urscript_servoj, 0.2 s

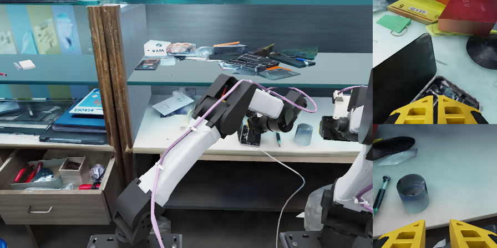R joints -28 64 23 12 -14 -8, 315 -339 113, 86 -18 -47, -20 -98 0, 18. L joints -51 148 120 -26 -57 -55, 474 -146 49, 85 29 -44, 35 -93 8, 0. Camera -370 113 510, 88 -2 -48, -2 -100 0
servoj([-0.4826, 1.1252, 0.4080, 0.2077, -0.2477, -0.1352]) # right
rq_move(206) # right
servoj([-0.8869, 2.5783, 2.0857, -0.4550, -1.0031, -0.9518]) # left
rq_move(255) # left

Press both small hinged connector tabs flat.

rq_move(205) # right
servoj([-0.8645, 2.6380, 2.0616, -0.4224, -0.9622, -0.9494]) # left
